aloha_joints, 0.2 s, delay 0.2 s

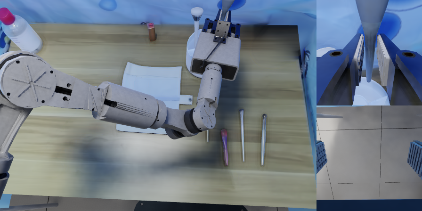R joints -62 50 99 -114 75 129 -43, 394 -415 131, -1 2 -100, 100 -3 -1, 81. L joints -19 89 30 -85 -28 67 -132, 671 -22 220, 93 -19 -31, -20 -98 1, 14. Camera 235 92 768, 33 7 -94, 6 -100 -5
[-0.332, 1.557, 0.519, -1.483, -0.494, 1.161, -2.303, 0.17, -1.085, 0.870, 1.722, -1.993, 1.312, 2.253, -0.759, 1.00]

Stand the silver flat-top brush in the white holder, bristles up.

[-0.312, 1.572, 0.524, -1.463, -0.484, 1.153, -2.310, 0.00, -1.085, 0.870, 1.722, -1.993, 1.312, 2.253, -0.759, 1.00]
